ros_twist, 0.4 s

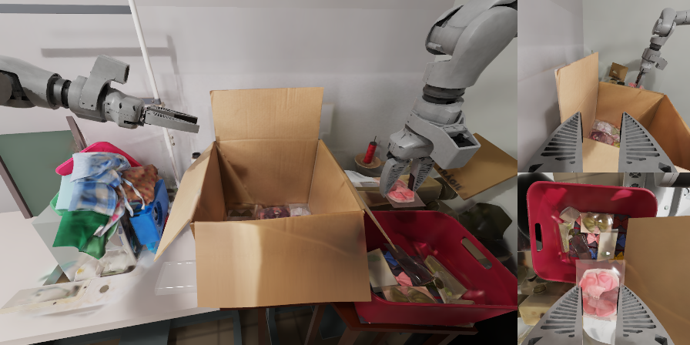R 473 -326 326, 15 -11 -98, -5 99 -12, 61. L 564 198 470, 26 -90 -35, -95 -30 7, 68. Base. Camera 49 27 653, 84 0 -54, 0 -100 -1

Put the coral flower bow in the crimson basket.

right_twist: {linear: {x: -0.055, y: -0.145, z: -0.230}, angular: {x: -0.02, y: 0.19, z: 0.00}}
right_gripper: {position: 0.057}
left_twist: {linear: {x: 0.000, y: 0.000, z: 0.000}, angular: {x: 0.00, y: 0.00, z: 0.00}}
left_gripper: {position: 0.068}
cmd_vel: {linear: {x: 0.000, y: 0.000}, angular: {z: 0.000}}
